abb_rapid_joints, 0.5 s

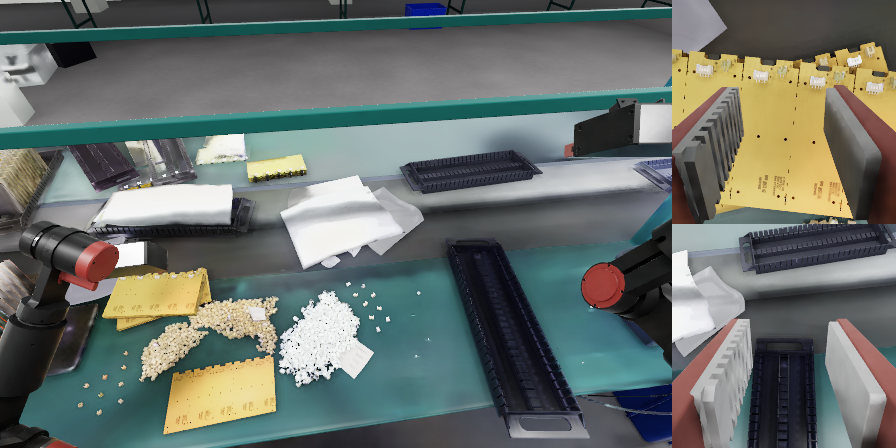R joints 166 -87 -74 -109 -6 136 -20, 544 -383 415, 75 1 -66, 1 -100 -1, 29. L joints -106 -81 109 -119 1 105 -29, 541 422 115, 49 9 -87, 17 -98 0, 32. Torso joints 540. Base. Head 0 45. Camera 108 2 685, 71 0 -70, 0 -100 0
T_ROB_R: MoveAbsJ [165.7,-86.8,-73.6,-108.7,-6.0,135.9,-20.2], vmax, fine, tool0;
T_ROB_R: g_MoveTo 28.9;
T_ROB_L: MoveAbsJ [-106.2,-80.9,109.5,-119.2,0.8,105.5,-29.4], vmax, fine, tool0;
T_ROB_L: g_MoveTo 31.9;
Set_torso [539.7];
Set_base [0.0,0.0,0.0];
Set_head [0.0,45.0];

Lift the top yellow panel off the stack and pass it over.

T_ROB_R: g_MoveTo 28.3;
T_ROB_L: MoveAbsJ [-116.7,-88.6,96.9,-98.9,6.6,106.0,-14.3], vmax, fine, tool0;
T_ROB_L: g_MoveTo 31.7;
Set_base [0.1,0.0,0.0];
Set_head [0.0,44.9];
